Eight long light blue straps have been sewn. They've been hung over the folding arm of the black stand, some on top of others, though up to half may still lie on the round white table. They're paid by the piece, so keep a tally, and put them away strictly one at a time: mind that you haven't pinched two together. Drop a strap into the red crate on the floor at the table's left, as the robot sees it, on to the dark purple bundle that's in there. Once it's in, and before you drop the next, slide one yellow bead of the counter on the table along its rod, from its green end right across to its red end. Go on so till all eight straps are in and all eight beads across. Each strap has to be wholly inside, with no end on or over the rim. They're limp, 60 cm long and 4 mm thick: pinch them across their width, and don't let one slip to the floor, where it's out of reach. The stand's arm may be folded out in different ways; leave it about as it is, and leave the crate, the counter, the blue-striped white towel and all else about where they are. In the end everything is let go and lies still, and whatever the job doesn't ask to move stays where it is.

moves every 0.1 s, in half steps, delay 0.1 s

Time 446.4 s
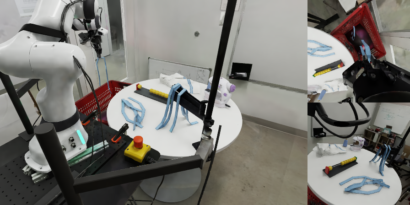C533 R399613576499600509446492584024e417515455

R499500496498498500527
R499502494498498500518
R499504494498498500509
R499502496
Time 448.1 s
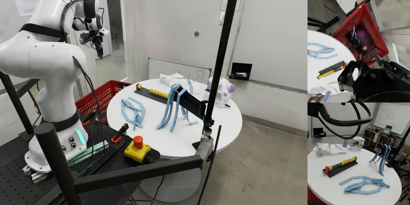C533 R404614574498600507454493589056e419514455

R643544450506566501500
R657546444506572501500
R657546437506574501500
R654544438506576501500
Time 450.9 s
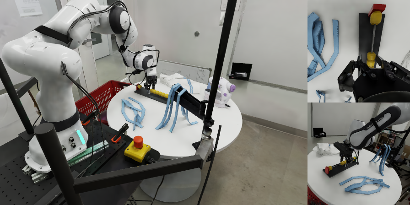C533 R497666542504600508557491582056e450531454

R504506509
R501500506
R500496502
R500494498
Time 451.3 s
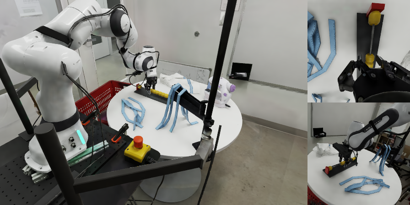C533 R497667544505599510556489582056e450534454

R499496496
R499498494
R499498494
R499498494
R499498494
R499498494
R499498494
R499498494
R499498494
R499498496
R499496496
R499496496
R500496498
R500496498
R500496498
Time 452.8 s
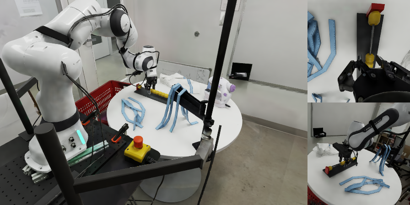C533 R497667544505599510556489582056e450534454

hold
hold
hold
hold
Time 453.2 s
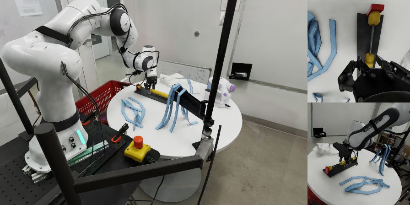C533 R497667543505599510556490582056e450533454

hold
R501502504500500500460
R501502506500500500460
R501502506500500500460
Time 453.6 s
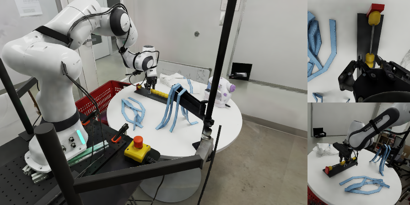C533 R497667543505599510556490582047e450533454

R501502506500500500460
R498504502498500500467
R496506501496500503470
R487506508496500503470
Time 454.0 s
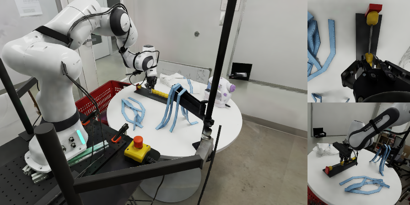C533 R498666544505599511556488582030e450533454

R476506514496500503470
R456506528
R436506542
R420506555
R413506560
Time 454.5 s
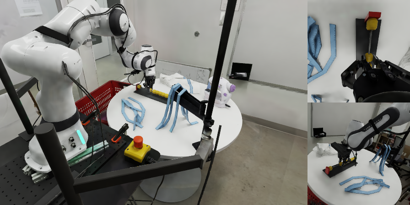C533 R495666546505599511555488583030e448533455

R420506555
R431506549496504501490
R452506537496506501490
R466506528496506501490
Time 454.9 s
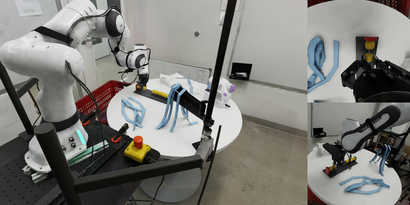C533 R482666554504599511554488583030e442535458

R481506520496506501490
R490506514496506501490
R494506511496506501490
R494506511496506501490
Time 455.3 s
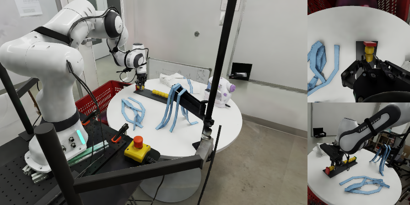C533 R479666556504599511554489583030e441536458

R494506511498506500490
R495504509498506498490
R499504506
R499504506
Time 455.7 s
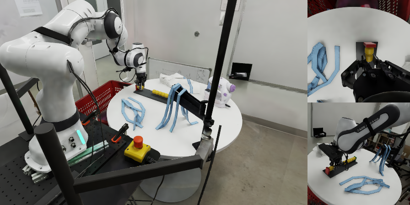C533 R479666556504600508555491583030e440538459

R499504506
R499504508
R499504508
R499502506504502499514
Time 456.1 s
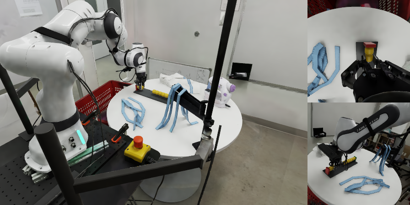C533 R479666556504600508556491583030e440538459

R499500506504502499507
R499480508504502499507
R501460506
R504422501
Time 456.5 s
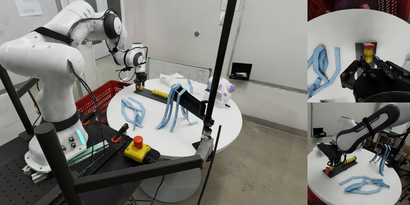C533 R478666557505600508558491581037e439537459

R505386495
R507336493502488500500
R505304485500482500500
R501292469496474501500
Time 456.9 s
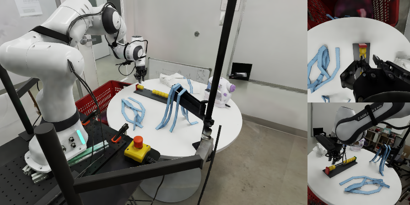C533 R479652562505599511558489581037e439531457

R499296458494468499500
R508304440492462499500
R515314426491460497500
R536336396493456497500
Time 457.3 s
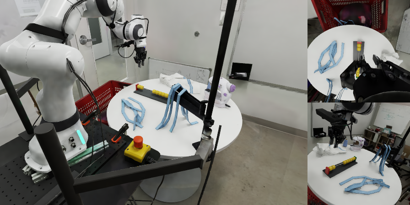C533 R479621562502599510550490586037e438513451

R554354371493454497500
R575394336493452497500
R585424314493450497500
R587460302493448497500
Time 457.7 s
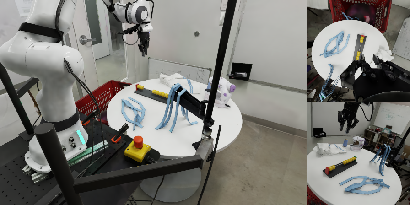C533 R488599550501600508535492593037e439497440

R584484296493446497500
R580498299495446497500
R579502303497446496500
R580502309499446494500
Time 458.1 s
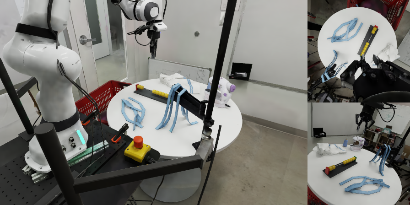C533 R501596527499600504518496598037e443487429

R580500311501444494500
R581498315501444494500
R581498315501446494500
R582498319501448494500
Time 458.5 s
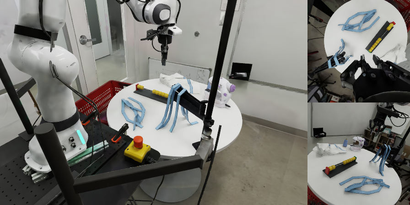C533 R516597501497600502497498600037e445481418

R582500321501448494500
R580504323501450492500
R581508325501452492500
R567530350501454492500
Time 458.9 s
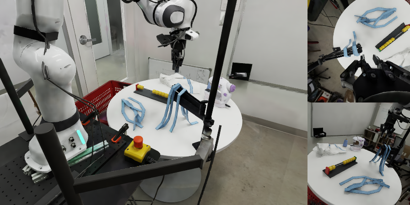C533 R532597473496600501476499597037e448478409

R555550372501456492500
R533564413501458494500
R518572444501462494500
R509564470501470494500
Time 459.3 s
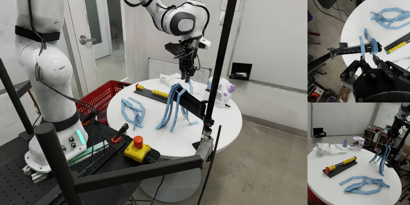C533 R541603455497600500462499593037e452479405

R503554485501476494500
R503538491503482493500
R501526494503484493500
R501518494505486495500
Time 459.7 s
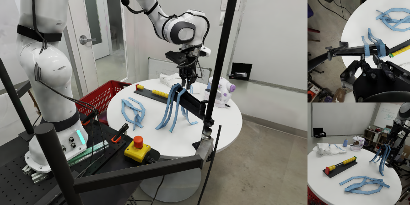C533 R542610453497600498457500590037e455481407

R499514492505486495500
R499512492505486495500
R499512492505486495500
R499510492505486495500
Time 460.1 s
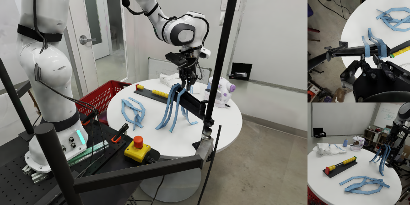C533 R542612453497600498457501590037e455481408

R499508492505488495500
R499508492505488495500
R499506492505488495500
R497504492503488495500
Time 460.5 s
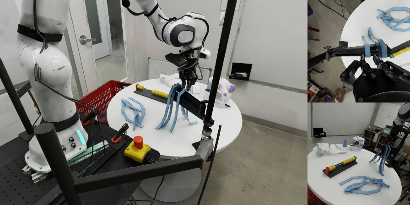C533 R542612453498600499456500590037e455482408

R497500494502492498500
R495496497
R495496497
R495496497
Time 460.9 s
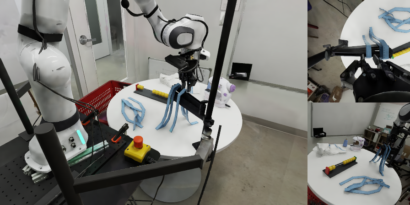C533 R542613452499600500452500588037e456481407

R498496498
R500496498
R500496500
hold
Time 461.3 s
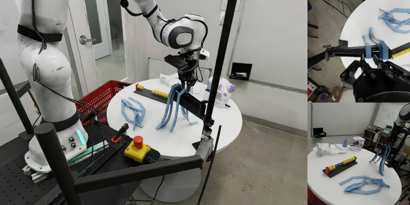C533 R542613452499600500452500588037e455481407

hold
hold
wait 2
R500500498500500500463
R500500498500500500463
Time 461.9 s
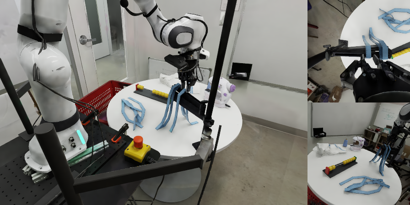C533 R542613452499600500452500588035e455481407

R500500498500500500467
R500500500500500500476
R502500500500500500481
R502500500500500500481
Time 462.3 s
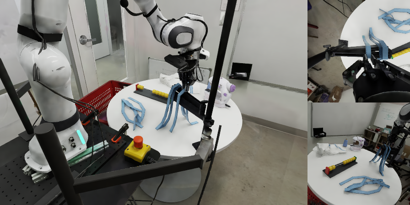C533 R542613452499600500452500588019e455481407

R502500500500500500481
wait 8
R500488500
R500476500
R500446500
R498420500
R496382499
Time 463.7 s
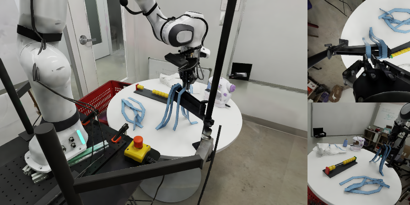C533 R542610452500600500451500587019e454480405

R498354498
R498328498
R498314498
R496308499
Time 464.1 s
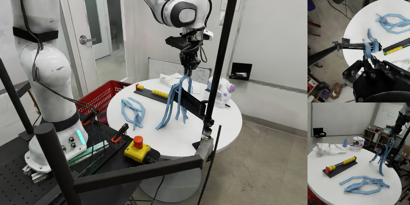C533 R542589452500600501450499587019e447475399

R496308501
R493312505
R492314510
R482318524
